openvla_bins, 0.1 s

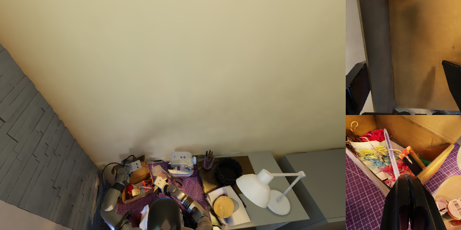R -121 445 1036, -80 8 60, 40 -67 63, 0. L -280 329 1063, -6 10 99, 31 95 -8, 72. Camera 1122, -3 -69 -72

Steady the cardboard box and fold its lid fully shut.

128 128 128 128 128 128 0 129 129 124 126 128 127 227
